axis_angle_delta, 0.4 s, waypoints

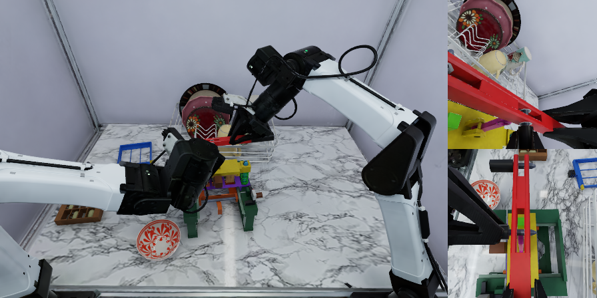R 303 -21 276, -8 64 -77, 99 12 0, 16. L 266 32 269, 94 -26 -22, 5 -52 85, 12. Camera -186 11 652, 77 -1 -64, 0 -100 2

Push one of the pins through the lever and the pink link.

right position: 0.0 0.0 0.0; rotation: 0.89 -0.45 0.08 0.3; gripper: 0.0
left position: -1.7 -0.1 0.0; rotation: 0.12 -0.90 -0.42 0.2; gripper: 0.0
